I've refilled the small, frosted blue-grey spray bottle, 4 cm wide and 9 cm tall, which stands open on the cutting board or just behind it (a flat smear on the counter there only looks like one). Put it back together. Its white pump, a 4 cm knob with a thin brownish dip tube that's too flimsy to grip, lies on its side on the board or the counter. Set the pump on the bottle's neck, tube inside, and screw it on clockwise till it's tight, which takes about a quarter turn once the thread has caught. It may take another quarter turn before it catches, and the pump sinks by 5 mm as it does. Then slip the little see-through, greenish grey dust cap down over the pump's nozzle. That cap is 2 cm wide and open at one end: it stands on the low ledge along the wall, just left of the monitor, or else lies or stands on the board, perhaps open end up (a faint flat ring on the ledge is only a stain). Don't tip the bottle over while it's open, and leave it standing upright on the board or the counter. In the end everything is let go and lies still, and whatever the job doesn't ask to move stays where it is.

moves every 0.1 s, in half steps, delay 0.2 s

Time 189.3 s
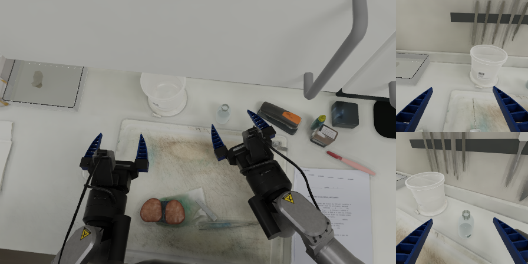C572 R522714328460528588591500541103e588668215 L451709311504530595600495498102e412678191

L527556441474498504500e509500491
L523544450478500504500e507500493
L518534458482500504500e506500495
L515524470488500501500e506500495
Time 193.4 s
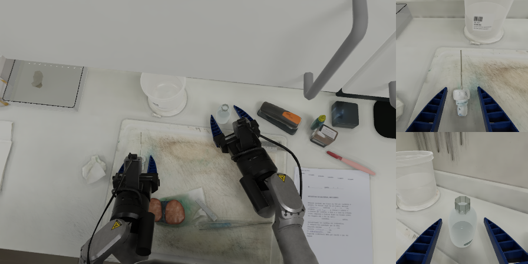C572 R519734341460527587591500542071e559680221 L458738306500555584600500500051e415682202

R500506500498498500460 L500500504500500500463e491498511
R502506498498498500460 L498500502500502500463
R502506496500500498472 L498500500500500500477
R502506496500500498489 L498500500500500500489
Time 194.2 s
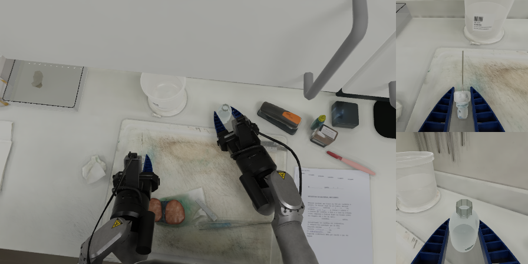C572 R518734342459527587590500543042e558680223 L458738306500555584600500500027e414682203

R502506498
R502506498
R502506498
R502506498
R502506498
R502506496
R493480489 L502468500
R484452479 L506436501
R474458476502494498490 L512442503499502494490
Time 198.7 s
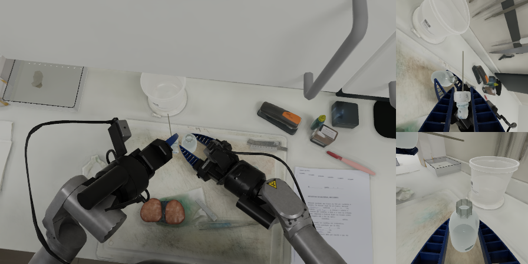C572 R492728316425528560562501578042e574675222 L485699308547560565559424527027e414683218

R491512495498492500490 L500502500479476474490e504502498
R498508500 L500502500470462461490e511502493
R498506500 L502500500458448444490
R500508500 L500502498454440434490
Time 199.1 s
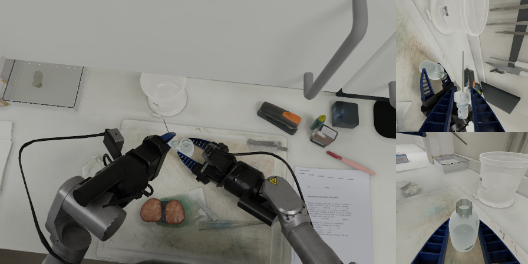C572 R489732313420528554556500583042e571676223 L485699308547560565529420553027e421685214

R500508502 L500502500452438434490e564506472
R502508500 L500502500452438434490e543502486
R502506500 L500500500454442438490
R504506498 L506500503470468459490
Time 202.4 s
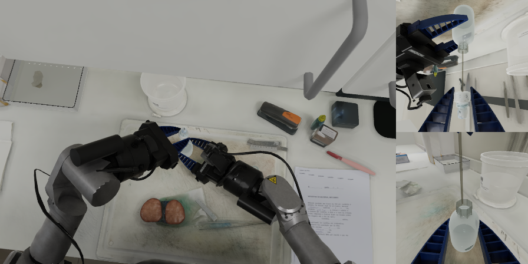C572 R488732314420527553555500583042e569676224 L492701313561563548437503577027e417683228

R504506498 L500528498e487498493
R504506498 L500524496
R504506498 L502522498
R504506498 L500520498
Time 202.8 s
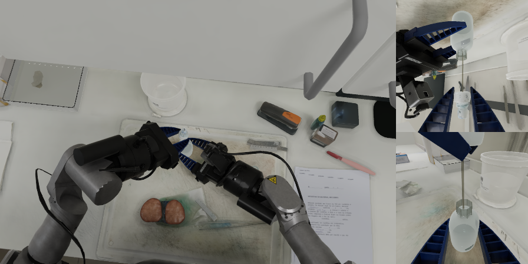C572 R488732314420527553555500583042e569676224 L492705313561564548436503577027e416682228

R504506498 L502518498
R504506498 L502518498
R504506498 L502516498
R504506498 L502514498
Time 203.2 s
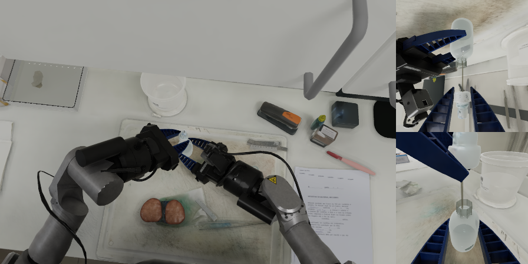C572 R488732314420527553555500583042e569676224 L492708313560564548436503577027e416683227

R504506498 L504510498e492498501
R504506498 L504510498e492496501
R504506498 L502510498
R504506498 L502508498
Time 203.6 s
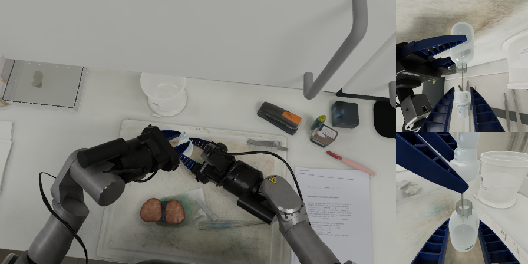C572 R488732314420527553555500583042e569676224 L492711313561564548436503577027e415683226

R504506498 L502510498
R504506498 L502512498
R504506498 L502512498
R504506498 L502510498
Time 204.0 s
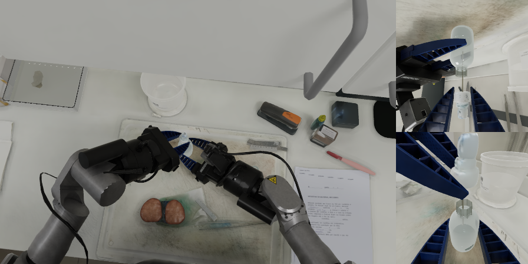C572 R488732314420527553555500583042e569676224 L492713313560564548436503577027e415682226

R504506498 L502510498
R504506498 L504510498
R504506498 L504512498
R504506498 L504508498
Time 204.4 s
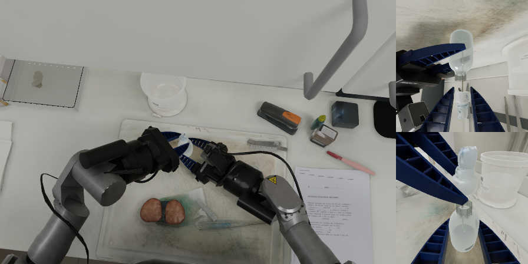C572 R488732314420527553555500583042e569676224 L492715313560564548436503577027e415683225

R504506498 L504504496
R504506498 L504500496
R504506498 L504500498
R504506498 L504498498
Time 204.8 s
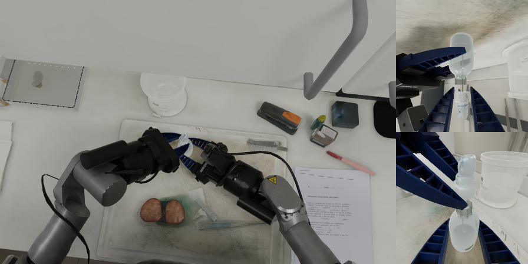C572 R488732314420527553555500583042e569676224 L492716313560564547436503577027e415683225

R504506498
R504506498
R504506498
R504506498
R504506498 L500504500500500496490
R504506498 L498508500501500494490
R504506498 L494512499
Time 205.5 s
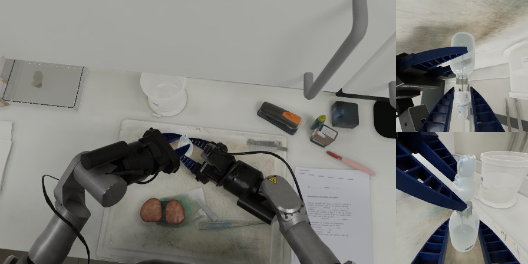C572 R488732314420527553555500583042e569676224 L492716313561563547437503577027e415683225

R504506498 L492510499502498498490
R504506498 L496510500
R504506498 L496514498
R504506498 L498512498
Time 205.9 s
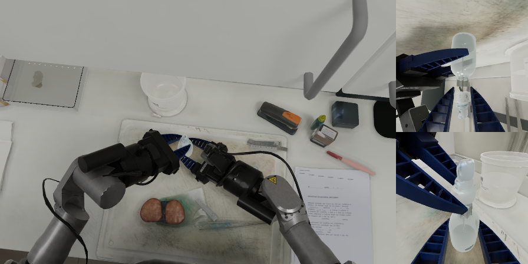C572 R488732314420527553555500583042e569676224 L492717313563561549437504577027e414683223

R504506498 L498512498
R504506498 L500510500
R504506498 L498512498
R504506498 L498514498
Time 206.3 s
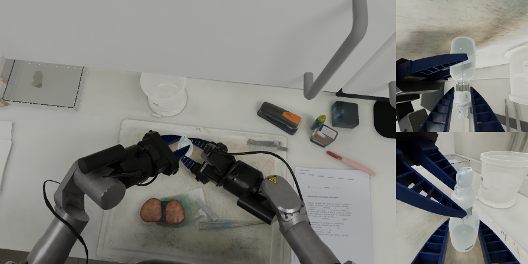C572 R488732314420527553555500583042e569676224 L492719313563560549436504577027e414683222

R504506498 L496514498
R504506498 L496514498
R504506498 L496512498
R504506498 L496510498
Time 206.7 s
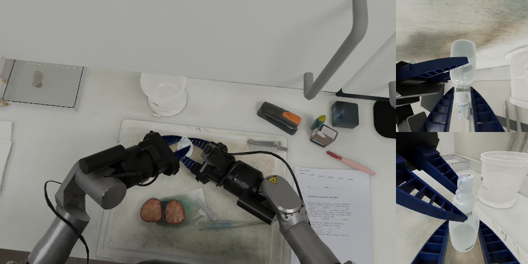C572 R488732314420527553555500583042e569676224 L492720313563560549436504577027e415683222

R504506498 L498508498
R504506498 L498508496
R504506498 L496508496
R502506498 L496508496
R502506498 L496508496
R504506498 L498508496
R504506498 L498508496
R504506498 L496508496498500500514
R504506498 L496508496498500500513
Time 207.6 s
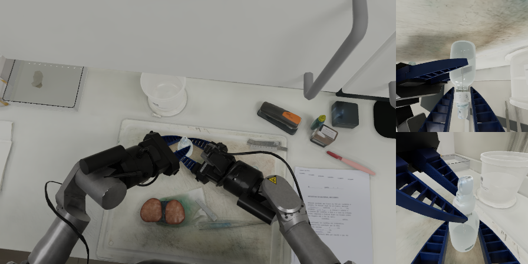C572 R488732314420527553555500583042e569676224 L492721313563560549436504577027e415683222

R502506498 L498506498498500502509
R502506498
R504506498 L502494504
R504506498 L502496502
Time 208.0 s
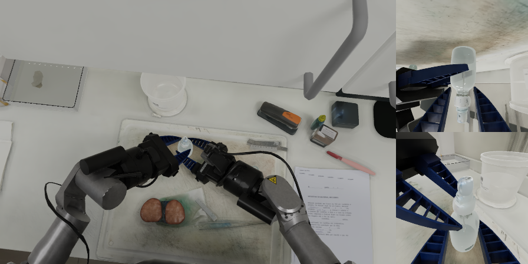C572 R488732314420527553555500583042e569676224 L491722312562561548436504577038e414683222

R502506498 L500496502491500511500
R504506498 L500498502482500524500
R504506498 L505490506482502526500
R502506498 L504490504480502526500
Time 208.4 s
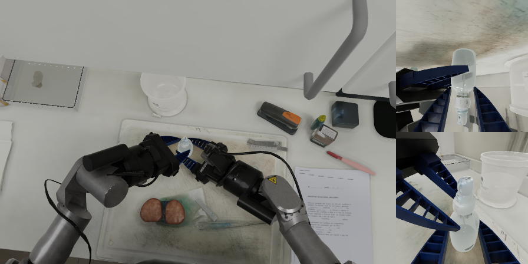C572 R488732314420527553555500583042e569676224 L491723312558568545436505577038e416683225

R504506498 L502492504481500528500
R504506498 L505492506481500528500
R504506498 L504494504481502528500e530470584
R504506498 L503494506481502528500e528462586
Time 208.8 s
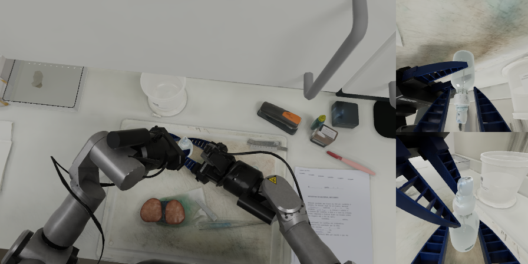C572 R488732314420527553555500583042e569676224 L491722312543584533435504576038e422680239

R502506498 L498494504481502530500
R502506498 L498494504481500530500
R504506498 L504494504479500528500
R504506498 L504494504479500528500e541438572
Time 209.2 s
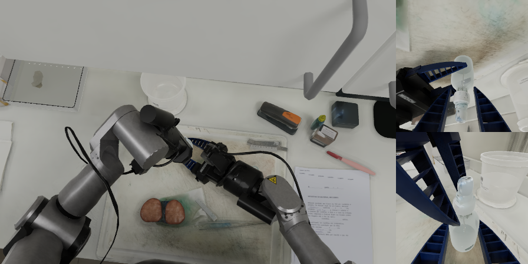C572 R488732314420527553555500583042e569676224 L491722312525595519435502576038e429673255

R502506498 L502492504481500528500e541430568
R504506498 L493492507481502532500
R504506498 L498494504488500517476
R504506498 L504496502498500504476
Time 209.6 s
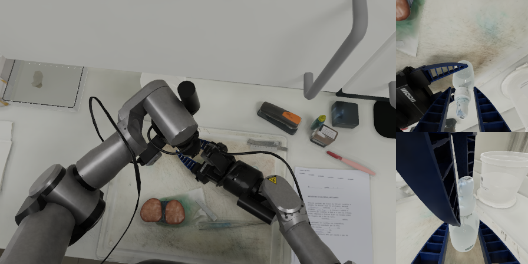C572 R488732314420527553555500583042e569676224 L491721312505600503435501576038e438663267

R502506498 L498500500500500502487
R502506498 L498500500500500500489
R504506498 L498500500500500500489
R504506498 L498500500500500500489
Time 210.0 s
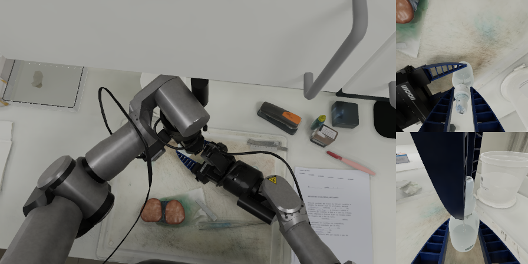C572 R488732314420527553555500583042e569676224 L491720312500600500435500576027e442659270

R502506498 L498500500
R504506498
R504506498
R504506498
R504506498
R504506498
R504506498
R502506498
R502506498 L498502500500538500490
R504506498 L498504500500576500490
R504506498 L498504500500586502490
R502506498 L498504500500586502490
R502506498 L496504500500586502490e482466522
R504506498 L498504502500586502490e482464522
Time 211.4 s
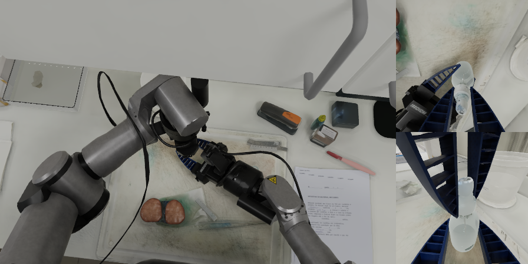C572 R488732314420527553555500583042e569676224 L492721312501600500483500599027e441656272

R504506498 L496502504502586502490
R504506498 L498504502502586500490
R502506498 L498506504502586500490
R502506498 L498506504502586502490
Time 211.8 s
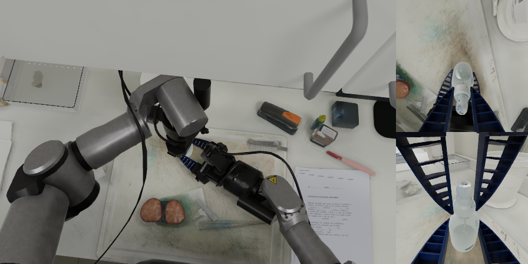C572 R488732314420527553555500583042e569676224 L491722312500600499547500588027e438651275

R504506498 L498506504502586502490
R504506498 L498504504502584500490
R504506500 L501508506502626500490e497478510
R504506500 L501508506502626500490e499476512
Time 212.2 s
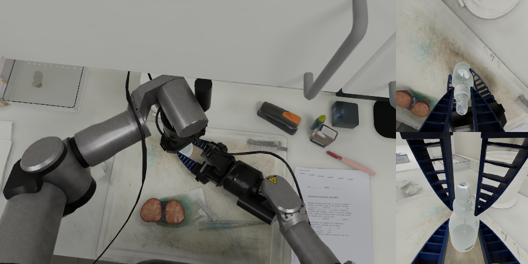C572 R488732314420527553555500583042e569676224 L491722311500600499583500556026e438649277

R504506498 L501508506502610500490
R504506500 L503514508502658500490e503480510
R504506500 L503512508502656500490e503478510
R504506498 L500500500500500500490
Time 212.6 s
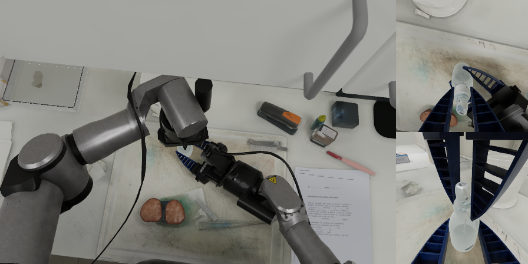C572 R488732314420527553555500583042e569677224 L491722311500600499600500503027e437647278

R502506496 L500500500500500500490
R502506496 L500500500500524500490
R502506498 L502500500500510500490
R502506498
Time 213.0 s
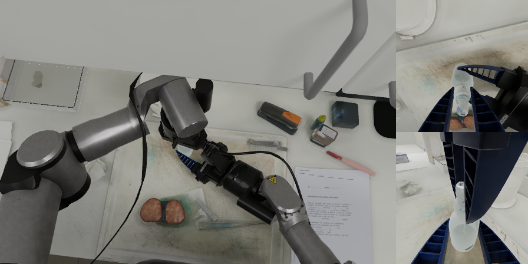C572 R489732314420527553555500583042e569676224 L491722312500600499596500471027e437645278

R502506498
R502506498500500500521 L502500502500500500519
R502506498500500500521 L502500502500500500519
R500500498500500500514 L502500500500500500514
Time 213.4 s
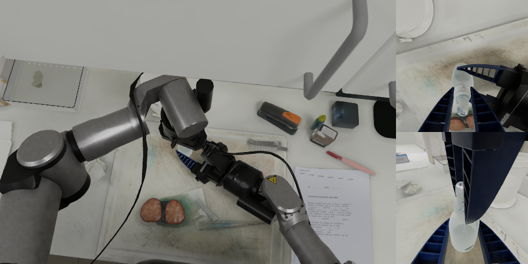C572 R489733314420527553555500583044e569677224 L490722312500600499595500469029e437645278

R496492500
R498494500
hold
hold
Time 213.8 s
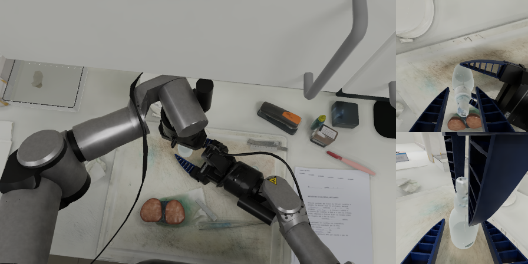C572 R489733313420528553556500583061e569677224 L490722312500600499595500469045e437645278

R508492495 L500494500500500500526
R517488488 L500488500500500500526
R523488484 L498484502500500500514
R519490486 L496486502
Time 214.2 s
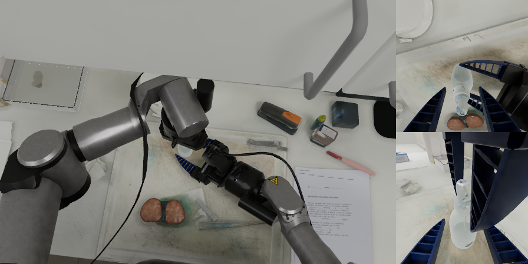C572 R490732313420528553555499583061e571676223 L491722311500600499595500468062e437645279

R519490486 L498486502505502493500
R521488486 L498486502511506487500
R523488484 L494488505513508485500
R519490486 L494490503509508487500
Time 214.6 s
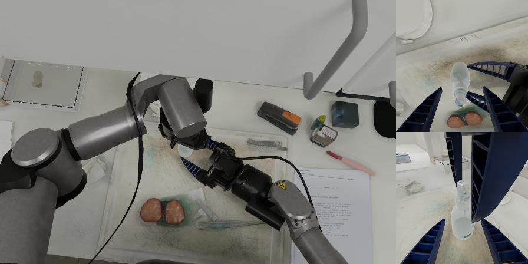C572 R494730310420528553555499583061e576675220 L492719311503600502594497467070e434644279

R519492486498504500500 L494488501509508487500
R523492488498506498500 L494488501513508485500
R525494484498506498500 L492488499513508485500
R521496486498506498500 L492490499511508489500
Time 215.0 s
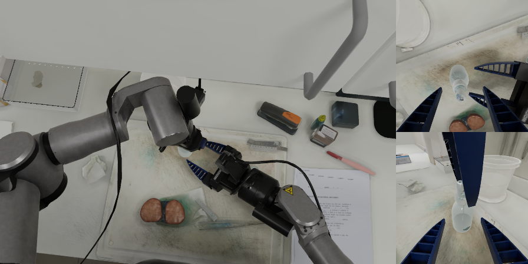C572 R498727308421528555557500582061e580673216 L492716312514599509591490460070e425645277

R521496486498506498500 L492494499511508489500
R523496486498506498500 L492496499513508487500
R527498483498506498500 L488498497513508487500
R523498486498506498500 L490498497511506489500
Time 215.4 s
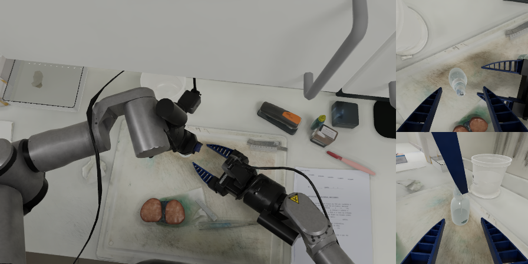C572 R503726305424530558560500580061e585671212 L491714311525596516587485453070e415646274

R523498488498506498481 L488500499511506489500
R525498488498506498481 L490500499515508487500
R527500487498508498489 L488502497515508489500
R525498490498508498500 L489504495511506491500
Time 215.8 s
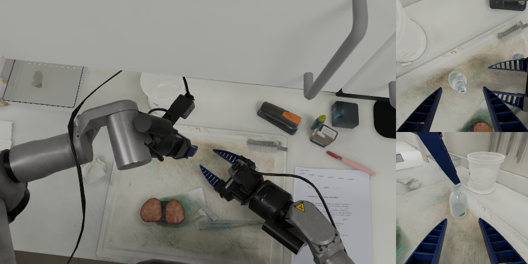C572 R508726302427532560564501577049e588669208 L490713311535591523583482447070e407648269

R525498488498506498500 L490502497511506489500
R525498488498506498500 L488502497515506489500
R527498487498508498500 L486504497515506489500
R523498490498506498500 L489504495513506491500
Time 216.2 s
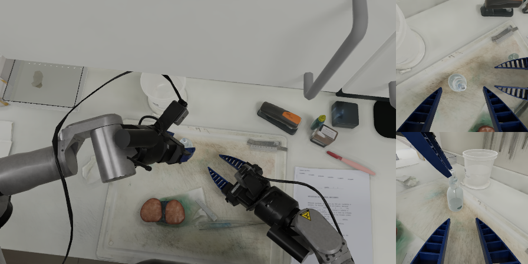C572 R513726300430534563567501574043e591667204 L489713310544585529578480440070e399649264

R525498490498506500500 L488504497513506491500
R527496489500508500500 L490504497515508489500
R529498487498508498500 L486506497515506489500
R525498490498508498500 L487504495513504491500
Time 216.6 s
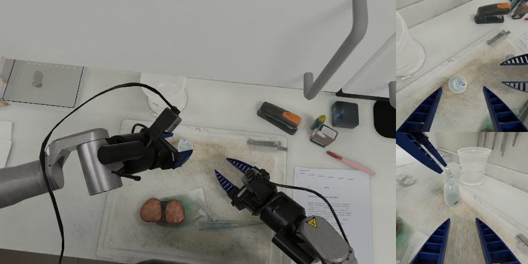C572 R517725298433535566570501571043e593665200 L489713309553577535572480434070e393650257

R525498490500506498500 L489504495513504491500
R525500488498506498500 L490504497515506491500
R529500487498508498500 L487506495517506490500
R523498490500508498500 L488506497513504493500
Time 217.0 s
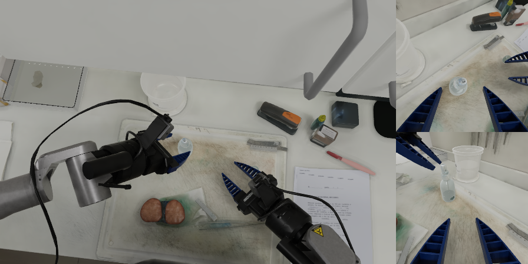C572 R523725295437536569574501567043e594663196 L488713309561568541568482429070e388652251

R525500490498508498500 L486508497513502493500
R527500489498506498500 L488504499517504490500
R529502489498508498500 L485508495515504491500
R525502490500506500500 L486508497513502493500
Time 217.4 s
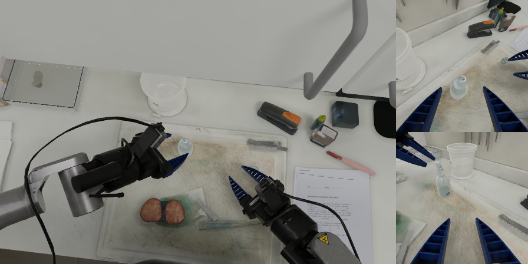C572 R527725293441538571577501564043e595661191 L487713308568558546563486424070e385654244

R525502490500506500500 L486508499515502493500
R529504491498510498500 L490506497517504490500
R527504491498508498500 L489506495515504491500
R525502492498506498500 L490506497513502493500
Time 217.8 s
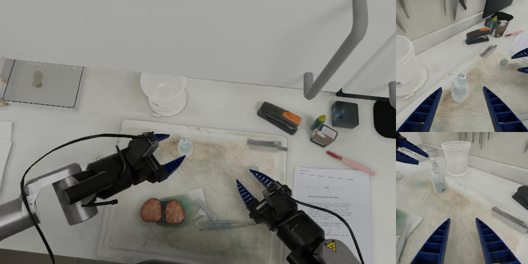C572 R533726291444539573580501560043e595660187 L485714307573547550560490421070e384656238

R523504492498506498500 L492506499513502493500
R522504494500506500500 L492506499513502493500
R520504494500506500500 L492506497512500495500
R520504494498506500500 L492504497510500495500
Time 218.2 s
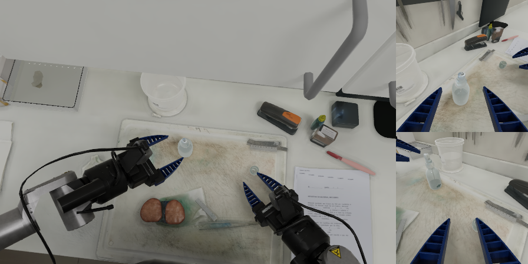C572 R537726289448540575582500557043e595659184 L484714307577536552557495418070e384659233

R518502496 L494504499510500495500
R516502496500504498500 L494504501510500495500
R514504497 L494504499506500497500
R510502497500504500500 L494504501
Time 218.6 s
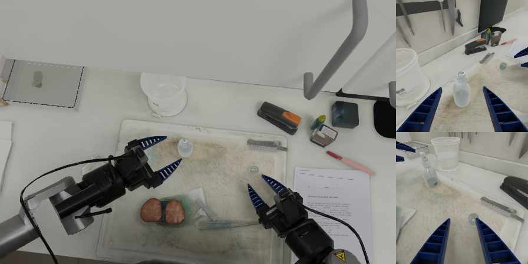C572 R540727288450541576584501554043e594659181 L484714306579529554557499418070e385662229

R510500499 L496502500
R510502497
R512504499500504498500
R512504499
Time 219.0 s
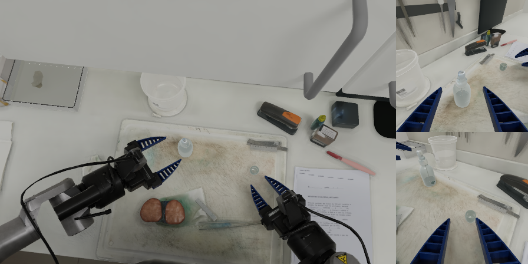C572 R542727287452541577585500553043e593659179 L483714306579527554557500418070e386663228

R508502497500504500500
R508500497
R510502497
R512502499498502500500
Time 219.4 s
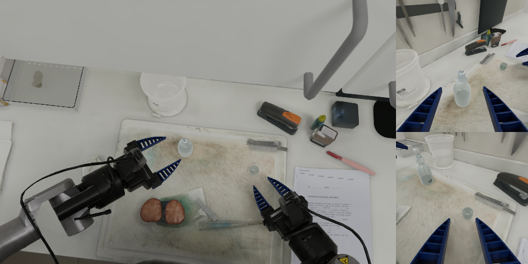C572 R544728287454541578586500551043e593659178 L483715306579527554557500418070e386663228

R512504497498504498500
R510502497
R504502496
R504500500
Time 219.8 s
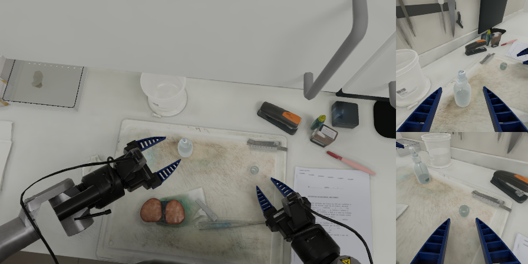C572 R546728286455542579587500550043e593658177 L483715306579527554557500418070e386663228

R504502500
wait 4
R499506508 L504512504
R493512515 L507524505
R490514517 L513526505
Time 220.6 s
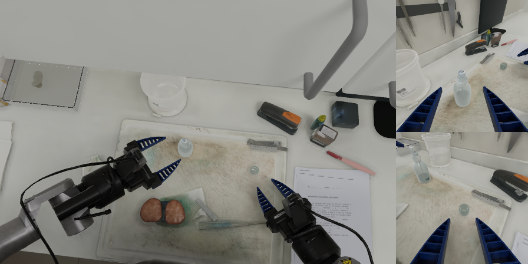C572 R547729286455542579587500549043e592658177 L483715306579528555557500418070e386663228

R490512517 L513522505
R490512517 L513522507
R490514517 L515524507
R490514517 L515524507
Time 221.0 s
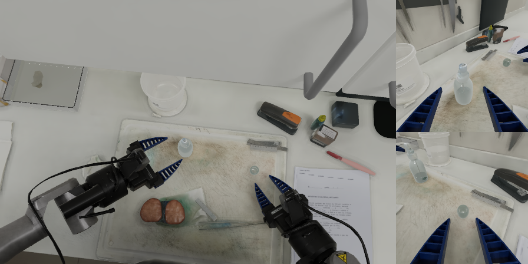C572 R546731289455543579587500549043e592661180 L484721307579528555557500418070e389665230

R490512517 L515522505
R491508511 L510512503
R493506509 L510510503
R493508511 L513512505
